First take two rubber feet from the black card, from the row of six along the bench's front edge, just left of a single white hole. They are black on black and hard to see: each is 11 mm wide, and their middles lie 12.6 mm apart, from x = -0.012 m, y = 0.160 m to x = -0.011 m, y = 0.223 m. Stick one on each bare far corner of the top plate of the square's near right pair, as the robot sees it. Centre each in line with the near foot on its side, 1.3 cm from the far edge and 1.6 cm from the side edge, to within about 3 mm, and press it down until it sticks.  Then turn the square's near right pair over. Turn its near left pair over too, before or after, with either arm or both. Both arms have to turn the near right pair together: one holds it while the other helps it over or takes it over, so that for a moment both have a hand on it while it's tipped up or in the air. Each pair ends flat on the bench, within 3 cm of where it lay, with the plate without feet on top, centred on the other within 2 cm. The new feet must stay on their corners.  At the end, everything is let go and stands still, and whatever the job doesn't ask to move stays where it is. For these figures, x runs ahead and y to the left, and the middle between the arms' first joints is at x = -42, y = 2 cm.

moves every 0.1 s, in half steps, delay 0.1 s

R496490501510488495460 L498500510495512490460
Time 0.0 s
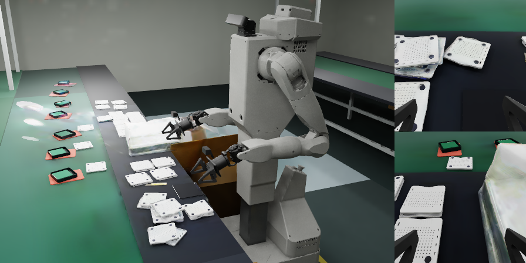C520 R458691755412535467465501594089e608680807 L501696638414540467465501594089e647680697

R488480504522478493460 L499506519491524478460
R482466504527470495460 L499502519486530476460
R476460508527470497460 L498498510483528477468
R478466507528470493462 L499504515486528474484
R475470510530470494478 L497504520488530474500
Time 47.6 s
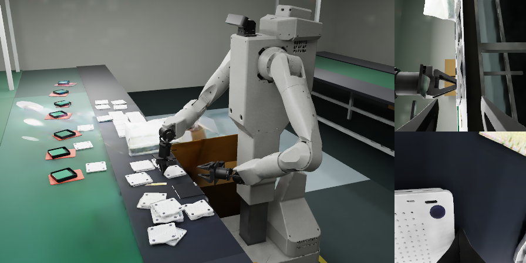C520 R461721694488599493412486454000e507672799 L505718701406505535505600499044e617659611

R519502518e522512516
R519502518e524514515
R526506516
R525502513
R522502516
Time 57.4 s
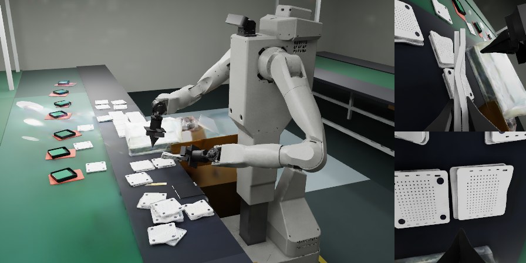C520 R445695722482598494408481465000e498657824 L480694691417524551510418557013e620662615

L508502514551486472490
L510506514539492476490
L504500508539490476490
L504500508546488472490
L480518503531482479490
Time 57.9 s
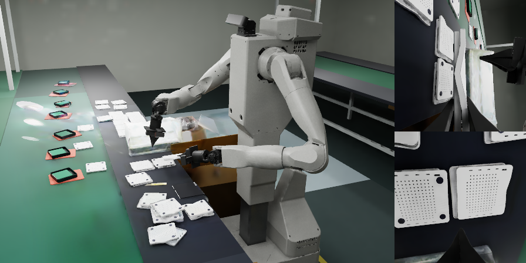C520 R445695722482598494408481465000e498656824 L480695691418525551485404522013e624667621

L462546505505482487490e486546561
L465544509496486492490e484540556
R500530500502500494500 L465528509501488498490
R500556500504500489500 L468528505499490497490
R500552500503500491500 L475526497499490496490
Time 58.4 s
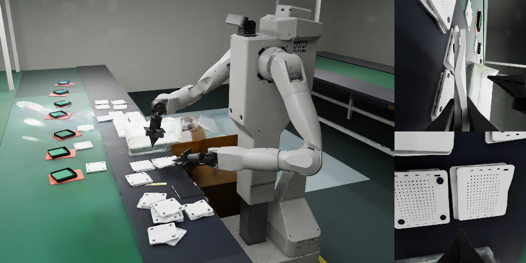C520 R444697723484598494408483466000e498657823 L473703692414529542473404512013e621674632

R508546496502500490500 L484514503
R508540496501500492500 L493508508
R503540497503500492500e499504491 L494508504
R504534499502498494500e498502493 L495510502
R502518501 L498504506
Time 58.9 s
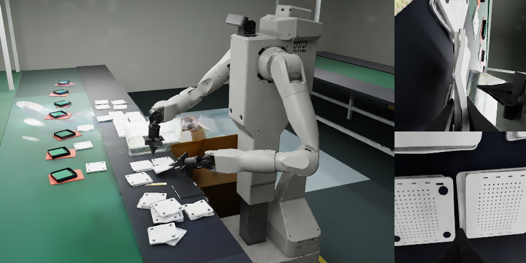C520 R446709723492600497407491466000e499659821 L470708691413531538471405511013e619677635

R494510498 L498502506
R497512497 L496502505
R501516496 L496504505
R503516499 L498506506
R503518499 L498504506
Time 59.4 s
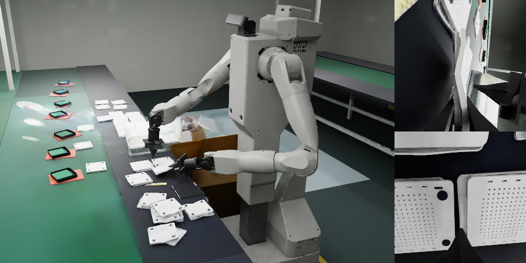C520 R445712723491600497407491465000e500660820 L469709691413531538471405511013e618677635

R503518499 L498506506
R503512497 L496502505
R503506497 L498498506
L498496506
L501496504
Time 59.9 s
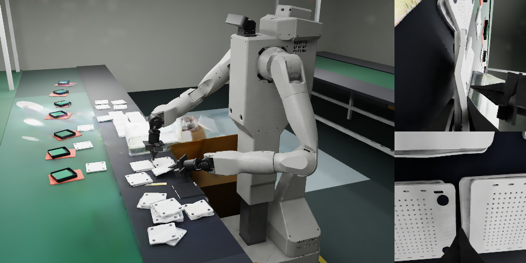C520 R445714722492600497407491465000e500661820 L469710691413531538471405511013e618677636

L501496504
L501498504
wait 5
L502504501495500490534
L505508498490500479534
L505502498489502477526
L504498495489500479506
L503502491489500479500
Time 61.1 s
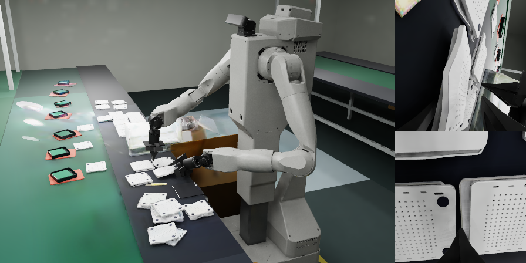C520 R445714722492600497407491465000e501661820 L470713692419545537458411518044e616677635

L505504493489500477500
L514500490495500485500
L520494486e522496497
L531502484e535494498
L539512487
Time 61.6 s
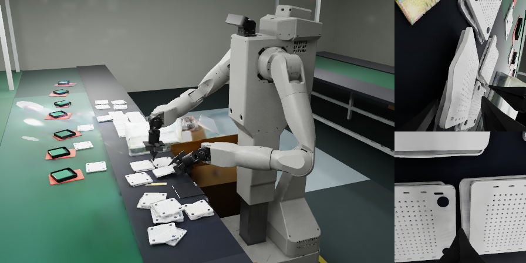C520 R445715722492600497407491465000e501661820 L472712690424556534449417522044e615676633

L540510489
L535504485
L536482483495508513500
L540466485490516526500
L544476514487520529500
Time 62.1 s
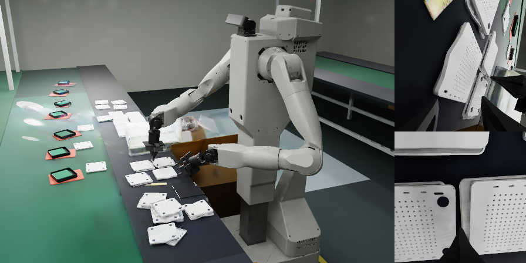C520 R445715722492600497407491465000e501661820 L479709688422551536456414525044e623673630

L544490542486520527500
L531500539493512514500e524500511
L523500547498510512500e520510522
L518498556495510519500
L521500565495512519500
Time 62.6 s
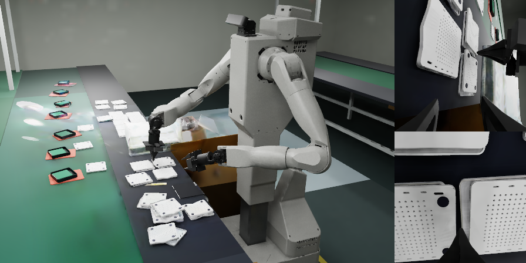C520 R445715722492600497407491465000e501661820 L487705696418537543479410538044e630670628

R499504502 L523504566493512519500
R499508502 L520504561493512519500
R501510503 L518502556494512517500
R501506503 L509502533497506509500
R502504501 L506502524497504509500e505508517
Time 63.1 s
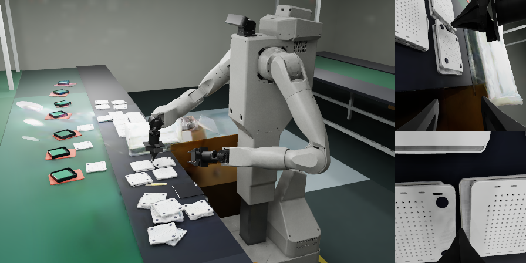C520 R445716723491600497407491465000e501661820 L492705713418525552500410544044e630673632

R500504500 L506502524496504511500
R501506503 L509504527497504509500
R502504501 L512506526498504506500
R502504501 L508506518499504504500
L506504513499502504500
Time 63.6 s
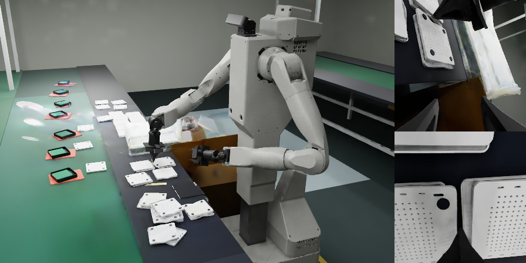C520 R445717723491600497407491465000e501662820 L494704719419520555510412546044e630674635

L505504510499502504500
R500502500 L504502512499502504500
R500504500 L504504512499502504500
L503504510
L501504504
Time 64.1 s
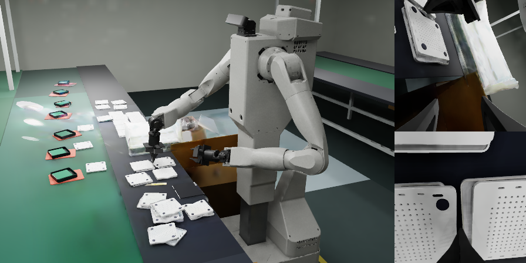C520 R445717723491600497407491465000e502662820 L495704723419517557514412546044e630675636

hold
hold
L501502498
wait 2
R500510500
R500520500
R506524502
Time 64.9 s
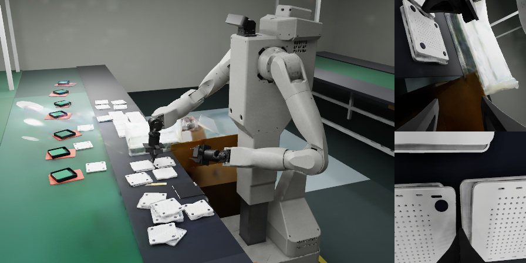C520 R445718723491600497407491465000e502662820 L495704723419517556514412546044e630675636

R509520503
R513512505
R515506505
R512504507
R515504505
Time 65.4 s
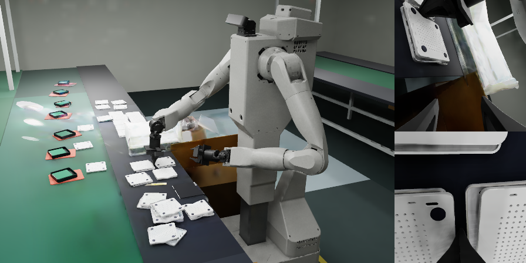C520 R446721723491600496407490465000e504664820 L495705723419517556514412546044e630675636

R516504508e516510504
R516506510e516512502
R517508506
R508504501
R508504501
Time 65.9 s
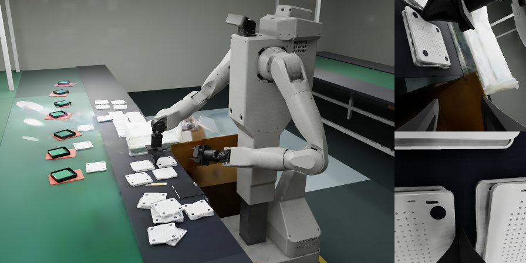C520 R448721725490599496407490465000e506665821 L495705723419517556514412546044e630675636

R508504501
R508504501
R508504501
R506502500
R506504500
R504502501
hold
R504502499
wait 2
R509502503 L500500500479504516500
R517502506 L501500498457510529500
R524504511 L499500497441514540500
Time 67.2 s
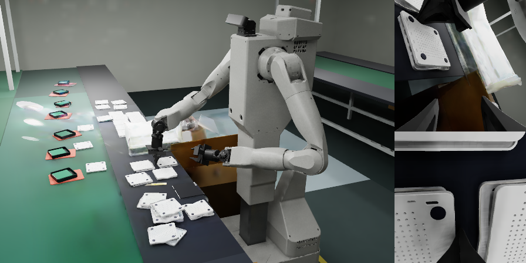C520 R449721725491599496407490465000e506665821 L496705725419516557522419554044e629675636

R516502508 L493498489457508529500
R514502509 L491496490456508533500
R507502509 L496498494465506526500
R511502510 L501500498455512530500e490494488
R507502509e515510501 L496500494466508524500e495496492
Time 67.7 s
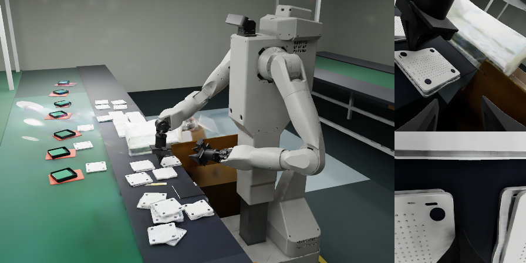C520 R454721725491599496407490464000e508665824 L496704725419516557546457578044e625673630

R513502511e518510504 L499502497455510530500
R507502509 L498502495464506523500
R512502509 L498500495455510530500
R508500507 L495498492465506526500
R513502511 L496498494454510532500
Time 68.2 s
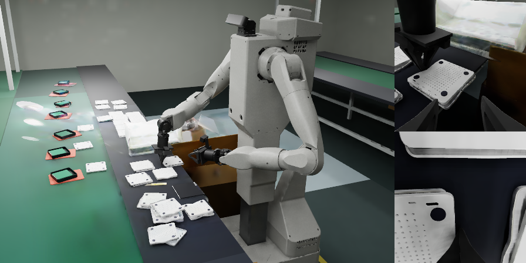C520 R456721726491599496407490464000e511667825 L496704725419516557557501582044e622671627

R507502509 L496500494463506525500
R510502512e515508505 L497502497455510530500
R507500509e515510501 L496500494466508524500
R512502509 L496502494450512533500e489494490
R514502509 L495502492436512542500e486492486
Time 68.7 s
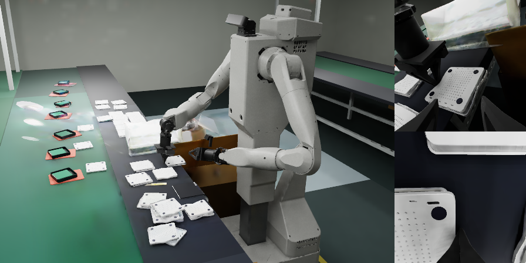C520 R459721728491600496407490465000e514668827 L496704725420516557558544569044e618669623

R512502509 L498502495449508535500
R511502510 L496500494446510538500
R505500508 L496502494435514544500
R502500507 L492498493452510533500
R496500505e510508495 L490498488448508537500
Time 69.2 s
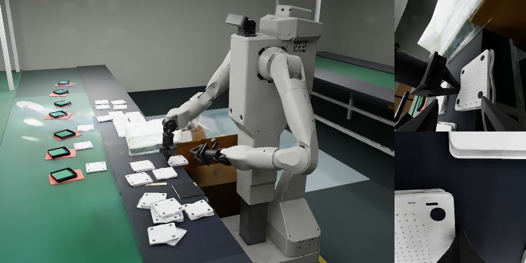C520 R462721729491600496407490464000e515668828 L497705726420516558538588528044e614667619

R496502505e511510493 L493500491443510539500
R494502504 L498500495444512537500
R493500502 L488518493474504525500
R493502502 L484532498499500515500e499520525
R493500502 L487548502504498506500e503526533
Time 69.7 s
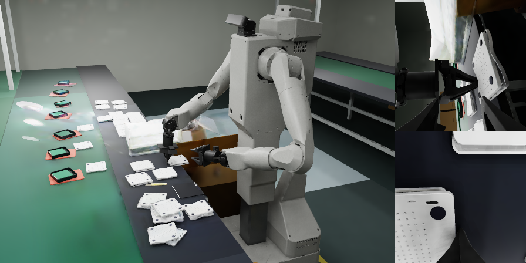C520 R463721729492600496407491465000e516669828 L495706724419513557510599492044e609665616

R493500502 L503532514
R493500502 L505524515504502501500
R493502502e510510491 L497518508505500504500
R493500502e510510491 L492524504
R495502502 L494518504501500503500
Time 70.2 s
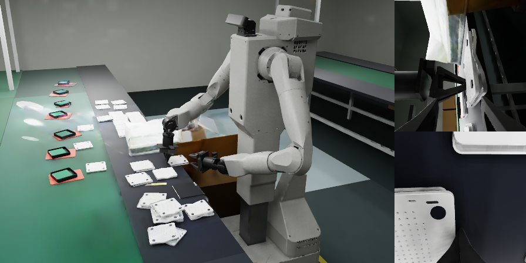C520 R463721729492600496407491465000e517669828 L494713725419508557507600495044e609669621

R494500500 L496514505503500503500
R496500501 L497516503503500503500
R495500502 L499518504
R495502502 L499516504502500501500
R494500500 L499508504
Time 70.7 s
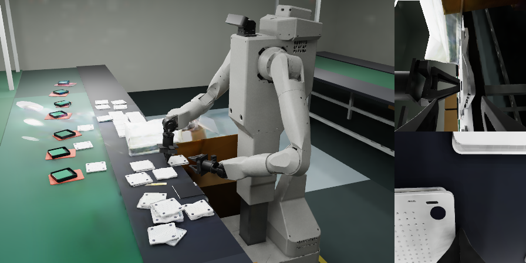C520 R463721729492600496407491465000e517670827 L493717726418505558504600497044e608671624

R494500500 L501504504
R495502502
R495500502
R495500502
R493500502
R496500501
R496500501
R495502502
R495502502
R496500501
R493500502
R493502502
R485494499
R476488496
R470468493500498506500 L489500513
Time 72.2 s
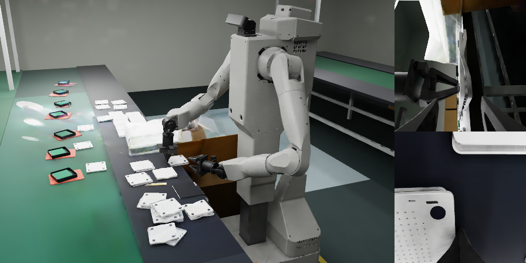C520 R463721729493600496407492465000e517669827 L493717726418504558504600498044e608672625

R466450494498494512500 L477502528
R473430503488490517500 L472500530
R476416514480490520500 L471494526
R484440522488494517500 L481496512
R499456532485496512500 L485500507
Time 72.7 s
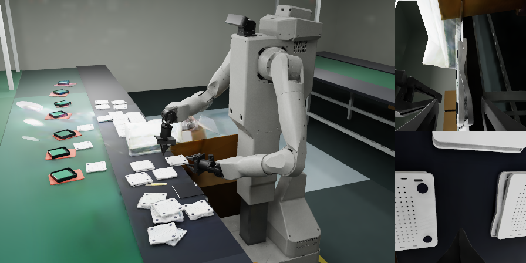C520 R457708731482598487411478461000e518667833 L488718732419504558504600499044e604675629

R500452528477496511500 L485500507
R504450531477498511500 L485500507
R499472525491498507500e537504526 L487496506
R500476517492498505500e535508515 L490496503
R505472508487498506500 L490498503
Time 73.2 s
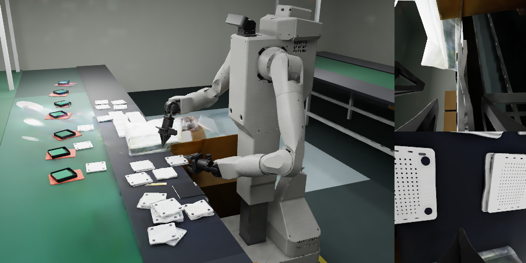C520 R457701737477594474413468462000e526665843 L486718734418504558504600498044e602676631

R502470511487498506500 L490498503
R498474516492498505500 L490498503
R495476513493500506500 L491498501
R493478512493500506500 L493500502
R497478508493500506500 L493498502
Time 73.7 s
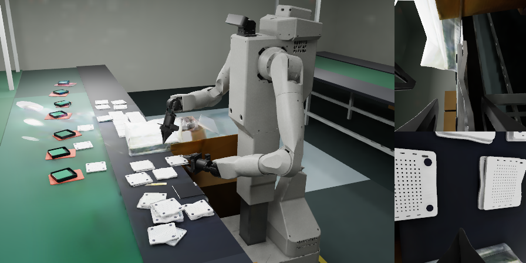C520 R459696739475590465414462465000e531665847 L485719734418504558504600498044e601676632

R494478511493500506500 L493498502
R495476509493498506500 L493498502
R495482507496500505500 L494498500
R494486504 L496498499
R493488502
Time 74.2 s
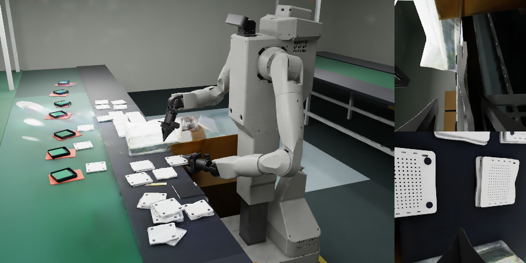C520 R459695740473589462415460466000e533664849 L484719735418504558504600498044e601676632

R492486499
R492486499
R491486501
R495490502
R498494499
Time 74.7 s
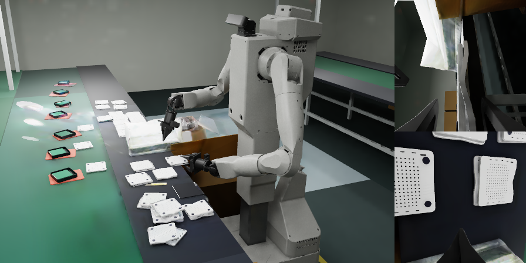C520 R458693741472588462415459466000e533664849 L484718735418504558504600498044e601676632

hold
hold
hold
L500500500500500500462
L500500500500500500462
L500500500500500500477
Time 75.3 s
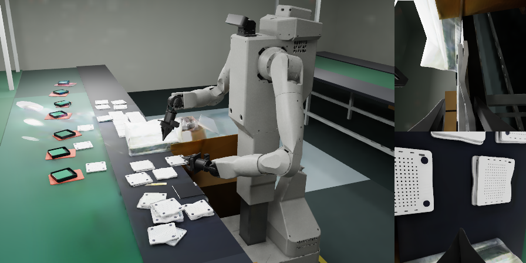C520 R458693740472588462416458466000e534664849 L484718735418505558504600498013e601676632

L498498499499500502494
L500500500500500500494
L498500499500498500494
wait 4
R512492502491496507540 L502482501
R516490504488496509540 L502482501
R531496507485496507536 L506468502
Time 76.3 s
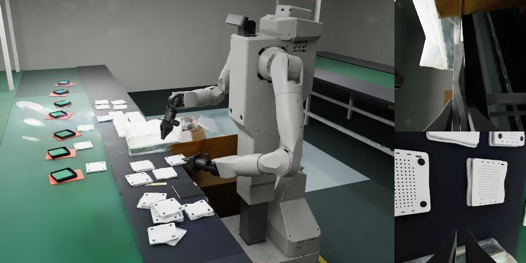C520 R458690740468584457418452468030e537664851 L484717736418505557504600498013e601676631

R530500505487494506515 L503478497
R531496509484496509500 L501462481497504497490
R526494505486496508500 L499474480
R530492507484496509500 L495454468496504499490
R528498504487494506500 L496472477
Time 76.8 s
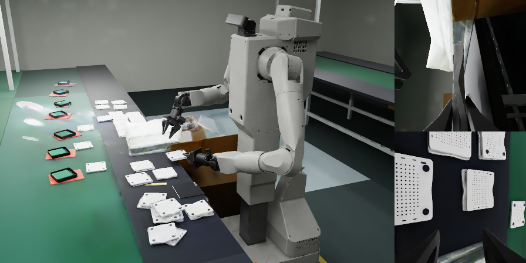C520 R464687741463574444424441472044e549662857 L484711733420509559508600495013e601673626

R531496507484494509500 L500456472495508496490
R534488506478494513500 L496450458491510490490
R533490508479496510500 L492444452491508495490
R542496507480494508500 L486442446491506497490
R538490506479494511500 L494446451491510490490
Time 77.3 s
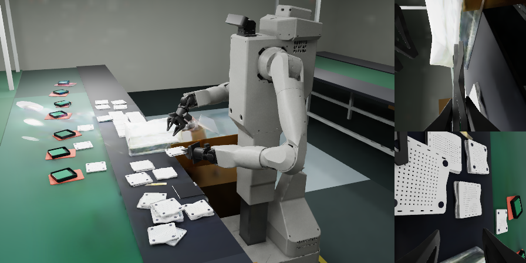C520 R469683742459561432432430478044e561659862 L484701725424517563513599489013e600666617

R534492506481494510500 L499446461492510493490
R535496504481494510500 L494444453489508494490
R535490504479494511500 L491444450489508490490
R530492507481496510500 L495444456492508493490e502462465
R532502501479494510500 L491442454491508495490e503462467
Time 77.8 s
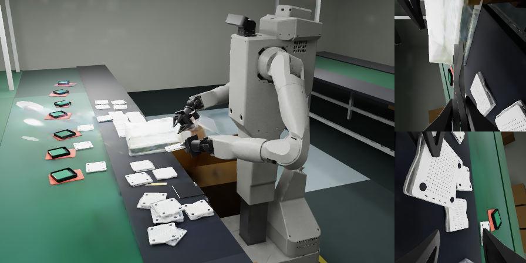C520 R476679743457542420442419489044e575656865 L483689715432529567521596480013e599655606

R530502498476494513500 L497446454491510490490
R524506498481496510500 L503456463493510491490
R528516493479496510500 L493468472513492481490
R529516485473494516500 L496488488533478463490
R531526479470492517500 L506504502547472447490
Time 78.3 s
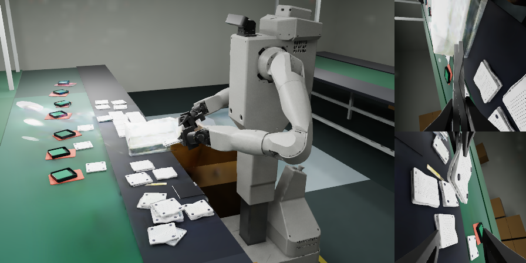C520 R483678741458519411454411503044e585656864 L480678705436536568534592483013e599648600

R519524488482496508500 L513508511536482460490
R515522488482496508500 L507502509538480459490
R507506492486498510500 L501496503531482469490
R499508497 L499494504540476459490e519530524
R498504499 L504500506531482467490e518526521
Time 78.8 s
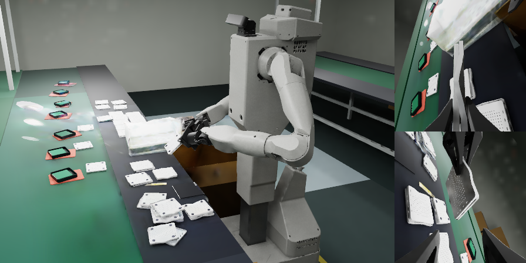C520 R488683738461500408462409516044e590660858 L481678705437537568568568526013e603653604

L509506512541478458490
Re493496508 L513508511532486465490
Re493494508 L504500506544476454490
L501500503553468443490
L502500505542474456490
